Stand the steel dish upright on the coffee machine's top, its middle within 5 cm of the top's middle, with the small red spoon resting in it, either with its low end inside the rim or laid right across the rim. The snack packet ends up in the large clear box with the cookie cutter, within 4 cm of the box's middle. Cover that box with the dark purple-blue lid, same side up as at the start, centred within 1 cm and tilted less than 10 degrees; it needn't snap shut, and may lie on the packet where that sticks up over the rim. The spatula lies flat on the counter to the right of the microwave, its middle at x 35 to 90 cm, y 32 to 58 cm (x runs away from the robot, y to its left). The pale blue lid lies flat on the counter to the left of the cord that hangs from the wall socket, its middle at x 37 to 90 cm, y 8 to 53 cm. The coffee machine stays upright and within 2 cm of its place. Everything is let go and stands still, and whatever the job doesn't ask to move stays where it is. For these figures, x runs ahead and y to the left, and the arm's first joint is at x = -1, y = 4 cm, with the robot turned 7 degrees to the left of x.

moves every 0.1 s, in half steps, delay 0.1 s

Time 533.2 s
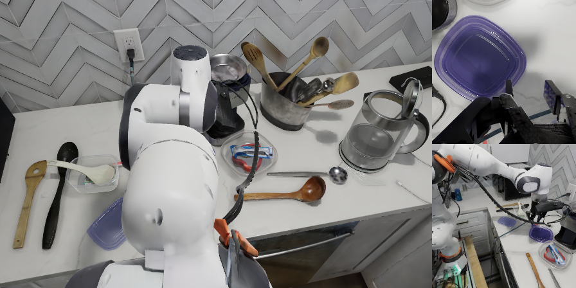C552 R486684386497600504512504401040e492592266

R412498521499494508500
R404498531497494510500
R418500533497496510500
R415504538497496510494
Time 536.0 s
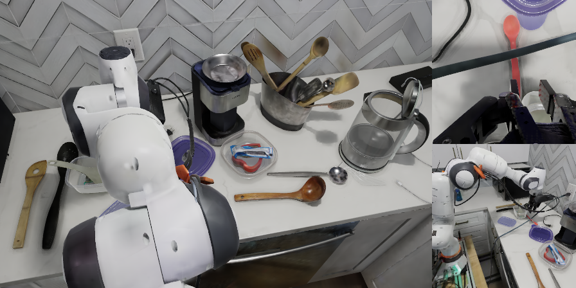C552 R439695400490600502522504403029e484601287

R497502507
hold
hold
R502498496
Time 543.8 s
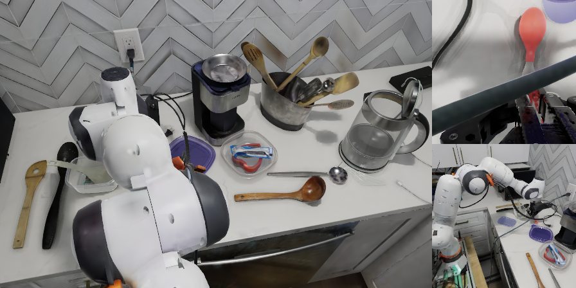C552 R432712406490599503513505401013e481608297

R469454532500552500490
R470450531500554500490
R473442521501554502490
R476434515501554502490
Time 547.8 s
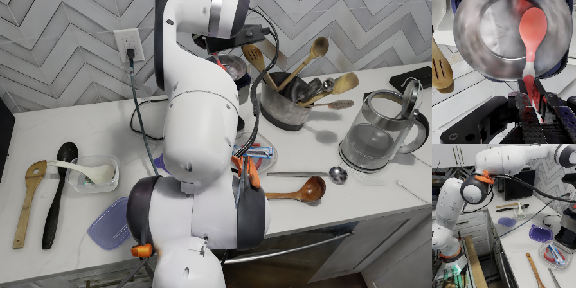C552 R502640445492592538406505467013e497614305

R517518524
R516516523
R517516524506502501490
R518516522506502501490
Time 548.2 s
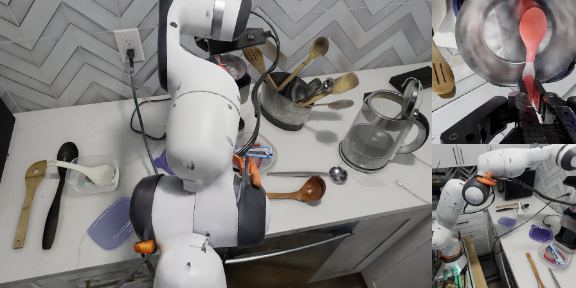C552 R503643447491592538405504468013e497615307

R518516522506502501490
R518514519
R517510517
R516506513
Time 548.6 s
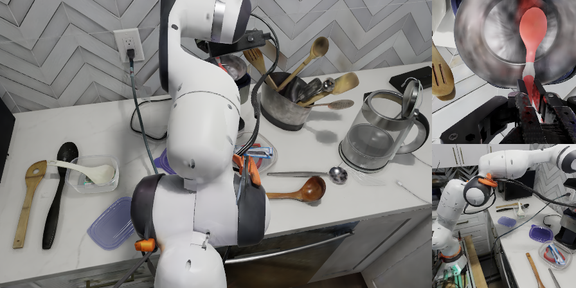C552 R503645448492592538405504468013e498616307

R516502513
R517500510
R517500510
R514502510
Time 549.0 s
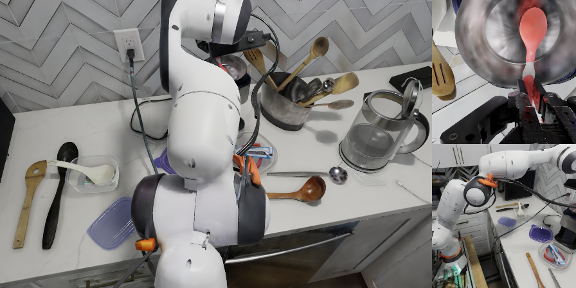C552 R504645449492592539405505469013e498616308

R509504506
R502504503
hold
R496500498
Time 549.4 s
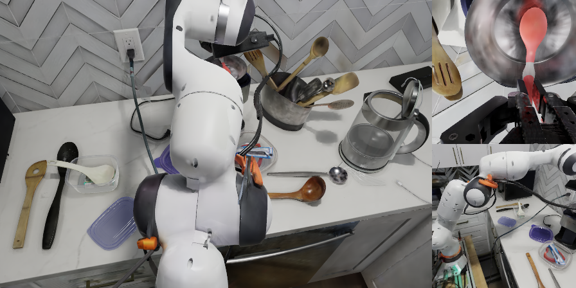C552 R506645450492591540405505470013e498617308

R496500498
hold
hold
R502500496
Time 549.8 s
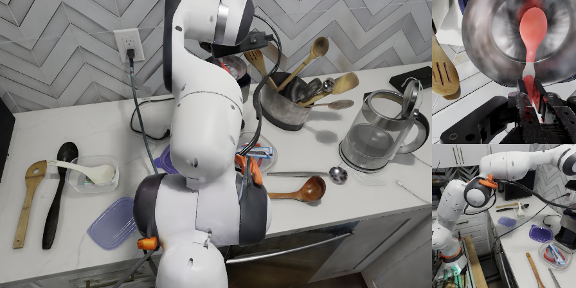C552 R505646450491591540405505469013e498617308

R502498496
R500498497
R499498496
R498498497
R499498496
R499498496
hold
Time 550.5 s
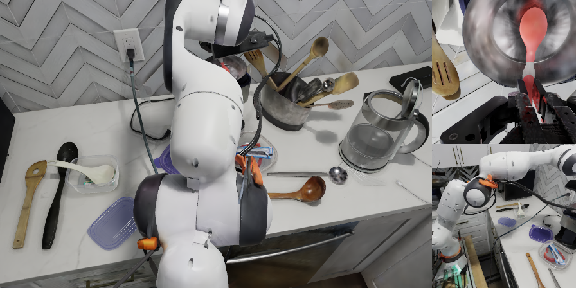C552 R505646450491591540405505469012e498617308

hold
hold
R500500500500500500515
R501500502500500500515
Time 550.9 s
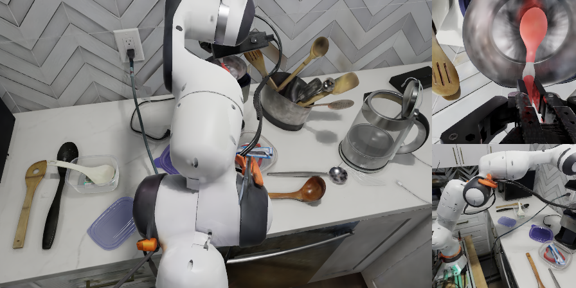C552 R505646450491591540405505469012e498616307

R500500503500500500515
R500500503500500500507
hold
hold
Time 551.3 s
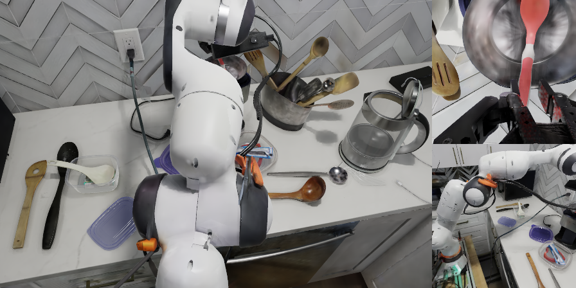C552 R505646450491591540405505469028e498616307

hold
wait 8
R503468483
R502438464
R494438436496492498500
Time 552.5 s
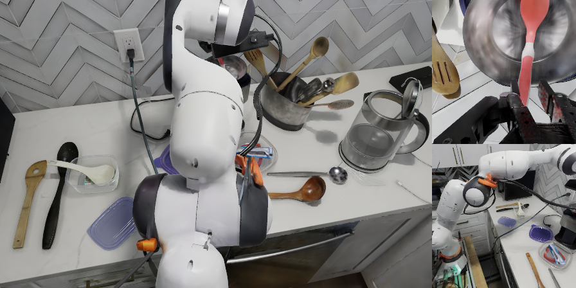C552 R505644450491591541405505469028e498616307

R484450408492486496500
R478470393489480495500
R470498382488478494500
R465518375485476493500
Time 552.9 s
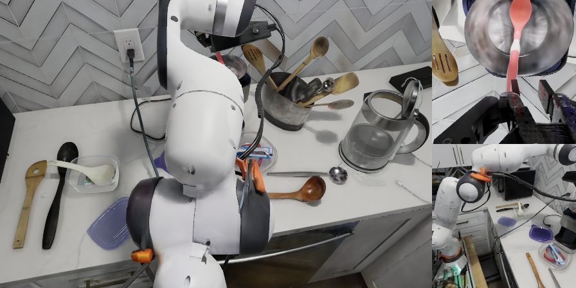C552 R504636444490591540407506464028e498611302

R462530370484476492500
R472528395488482494500
R475534395490482493506
R475538395491480491506
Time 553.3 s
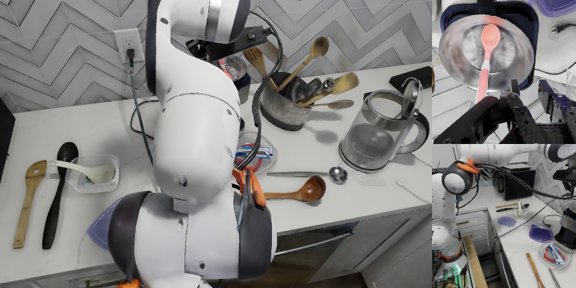C552 R497637430487593534412505452028e496602290

R470542389490476490505
R480534409494482492500
R478540410496482491500
R478548410496478491500
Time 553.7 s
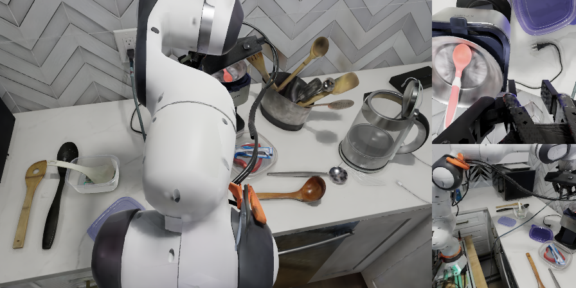C552 R492640419486595528418505443034e495597282

R473560404493476490500
R481550421496482491500
R480554423497480492500
R478562425497478492500
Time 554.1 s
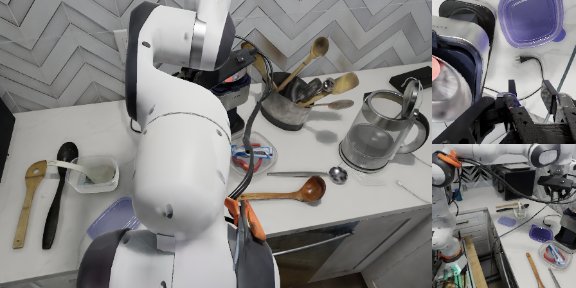C552 R487646410485596523425504434034e494595274

R473574421494476492500
R481560435495482493500
R479564439497482495500
R478570442498480494500
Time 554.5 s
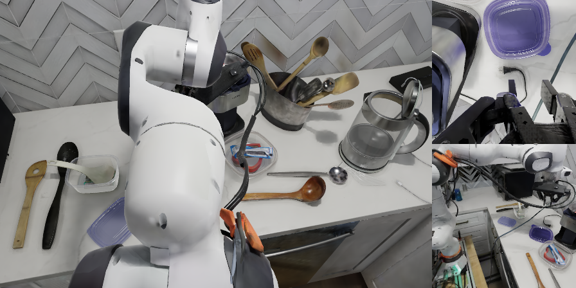C552 R483655403484597518433503426034e493593270

R474580440497476495500
R480564448498482497500
R480568448498482497505
R479572449499480498505
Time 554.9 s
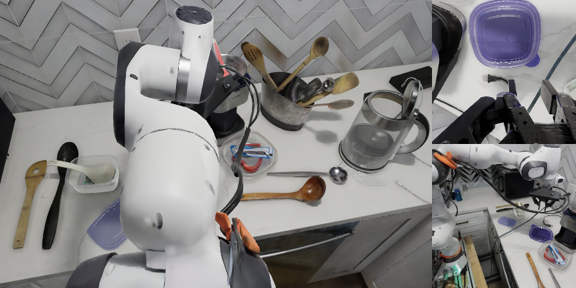C552 R479665398484598514442502419034e492593268

R473582445499478498500
R479564453500484500500
R482570457500488500500
R486574459500488500500
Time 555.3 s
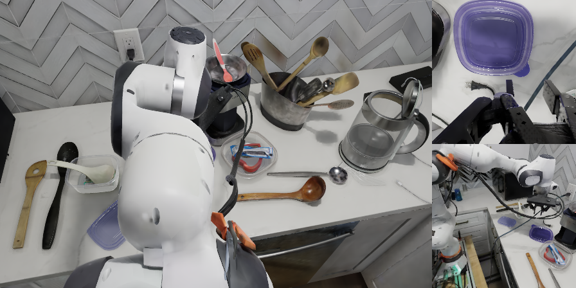C552 R475675394484598510450501413039e492592267

R486582459498488501500
R489570464498492501500
R492566471
R495558479501496502500
